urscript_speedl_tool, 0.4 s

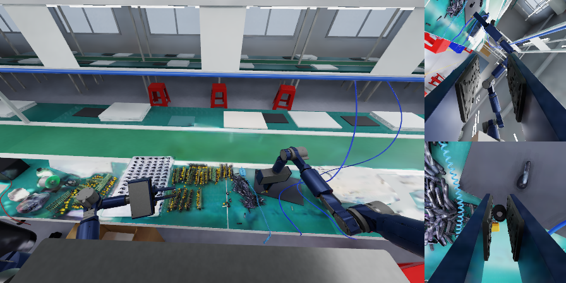R 323 757 459, 1 100 9, 99 -3 14, 12. L -171 595 336, 97 5 23, -11 -77 63, 26. Base. Camera 829, 0 66 75, 100 -1 0

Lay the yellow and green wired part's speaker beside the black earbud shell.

speedl(in_tool([0.048, 0.137, 0.052, 0.00, 0.04, -0.22]), a=5) # right
rq_move(233) # right
speedl(in_tool([0.000, 0.000, 0.000, 0.00, 0.00, 0.00]), a=5) # left
rq_move(180) # left
set_base([0.000, 0.000, -0.002])
